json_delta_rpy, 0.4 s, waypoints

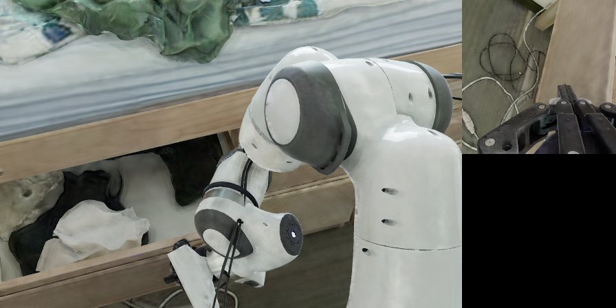R 401 258 -412, 20 65 -73, 76 36 53, 0. Camera -148 201 661, 62 -7 -78, -12 -99 0

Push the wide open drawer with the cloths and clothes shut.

{"arm": {"position": {"x": 41.9, "y": 7.6, "z": -0.9}, "rotation": {"roll": 2.9, "pitch": -6.5, "yaw": -3.5}}}
